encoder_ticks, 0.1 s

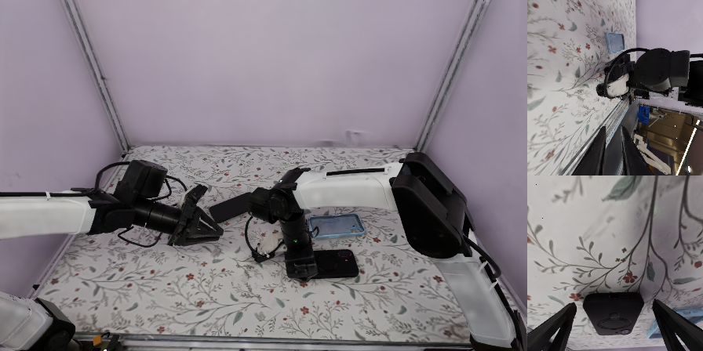R joints 57 130 100 -69 7 -36, 227 -76 22, 2 -19 -98, 100 7 1, 94. L joints -32 77 38 -4 45 -48, 212 121 146, 5 -88 -48, -13 -48 87, 22. Camera -178 3 643, 76 2 -64, 2 -100 -1
2702,3527,3190,1259,2123,1637,94,1684,2927,2480,2003,2566,1505,22

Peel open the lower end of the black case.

2703,3546,3198,1255,2120,1637,95,1684,2927,2480,2003,2566,1505,21
